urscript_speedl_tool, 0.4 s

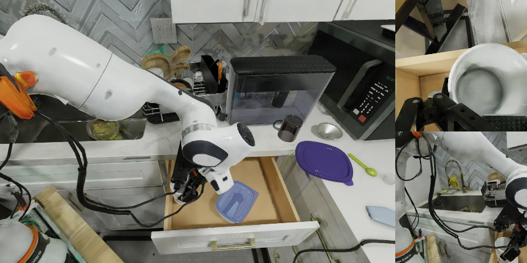R -54 618 338, -52 86 3, 11 3 99, 85. Camera 566, 0 70 71, 100 0 0

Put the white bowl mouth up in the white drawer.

speedl(in_tool([-0.022, 0.000, 0.034, 0.00, 0.05, 0.00]), a=5)
rq_move(126)
